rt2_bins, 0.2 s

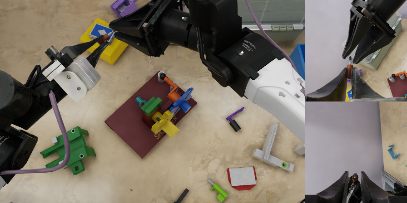R 351 67 350, 51 81 -29, -15 -25 -96, 22. L 316 100 354, 68 -73 10, -59 -62 -51, 11. Camera 1 1 849, 38 1 -93, 0 -100 -1

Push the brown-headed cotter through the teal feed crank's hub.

0 118 109 129 124 129 128 190 128 127 125 127 135 128 255
